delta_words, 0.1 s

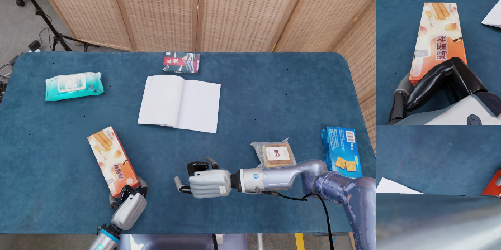R 23 701 144, -26 87 42, -86 -1 -52, 96, tips -34 69 137, -44 151 145, -40 75 88, -58 70 83, -71 71 70. L -197 794 105, -39 64 66, 86 1 51, 81, tips 5 79 134, 18 150 147, 25 77 92, 37 78 76, 51 81 63. Camera 833, 1 93 38, 100 -1 0

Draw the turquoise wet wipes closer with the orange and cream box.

R right 0 tipaway 0 open 7t500500500i500500500 L left 1 up 2 away 2 tipaway 0 close 45
